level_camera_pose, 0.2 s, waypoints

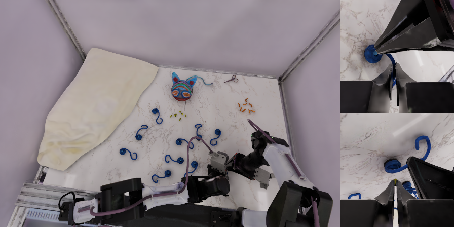R 253 814 136, -30 93 -21, -47 -33 -82, 3. L 246 825 101, 69 53 49, 72 -53 -45, 5. Camera 864, 1 90 44, 100 -1 0
R563704284470593479453467418003 L561706275569553549572447455005

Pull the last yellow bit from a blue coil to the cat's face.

R563699284471593480453467418000 L562706275569553549572447456000
